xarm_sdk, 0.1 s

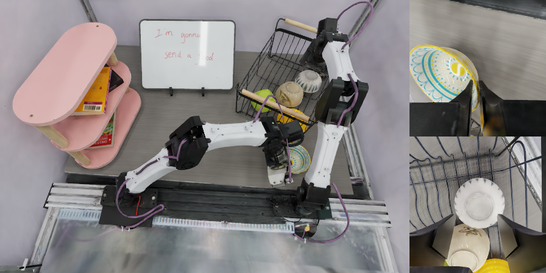R 562 -396 126, 49 -33 -81, -56 -83 0, 68. L 156 -234 58, -23 -41 -88, -11 91 -39, 5. Camera -187 28 887, 46 2 -89, 6 -100 0
right.set_servo_cartesian([562.0, -396.3, 125.9, 179.7, -36.1, -34.0])
right.set_gripper_position(666)
left.set_servo_cartesian([156.1, -233.7, 58.5, -156.1, -14.6, -179.4])
left.set_gripper_position(53)

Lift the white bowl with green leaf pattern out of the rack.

right.set_servo_cartesian([563.0, -399.0, 114.6, 180.1, -36.1, -34.2])
right.set_gripper_position(669)
left.set_servo_cartesian([157.3, -235.0, 53.9, -155.9, -14.3, -179.2])
left.set_gripper_position(0)
